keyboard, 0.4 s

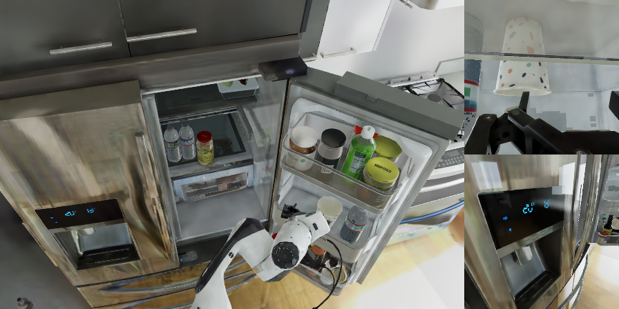R 256 998 680, 37 54 76, -90 -1 44, 88. Camera 1235, 0 73 69, 100 0 0

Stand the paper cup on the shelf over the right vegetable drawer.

> d14 f2 s5 k1 e7
